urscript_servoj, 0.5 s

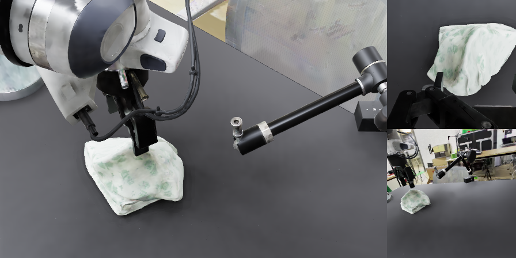R joints 5 19 13 -127 -5 145 37, 520 181 129, -1 1 -100, 26 96 0, 85. Camera 215 -268 772, 45 46 -77, 71 -70 0
servoj([0.0945, 0.3257, 0.2337, -2.2245, -0.0921, 2.5334, 0.6495])
rq_move(0)

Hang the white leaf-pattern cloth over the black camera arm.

servoj([0.1079, 0.3372, 0.2215, -2.2152, -0.1034, 2.5416, 0.6637])
